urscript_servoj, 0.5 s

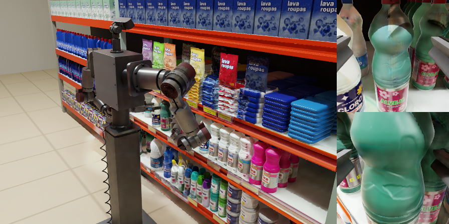R joints 116 -82 -145 -64 75 -19 -43, 406 19 172, 70 71 -8, 71 -70 -1, 82. L joints 97 86 -21 -81 92 82 -110, 359 236 204, 100 -5 -8, -5 -100 1, 81. Camera -766 -1443 892, 55 76 -34, 81 -59 0
servoj([2.0262, -1.4238, -2.5330, -1.1239, 1.3066, -0.3341, -0.7421]) # right
rq_move(3) # right
servoj([1.6873, 1.4980, -0.3607, -1.4091, 1.6116, 1.4364, -1.9162]) # left
rq_move(5) # left

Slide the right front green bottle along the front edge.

servoj([2.0172, -1.4407, -2.5006, -1.1134, 1.2736, -0.3170, -0.7307]) # right
rq_move(0) # right
servoj([1.6897, 1.4946, -0.3604, -1.4114, 1.6077, 1.4314, -1.9139]) # left
rq_move(2) # left
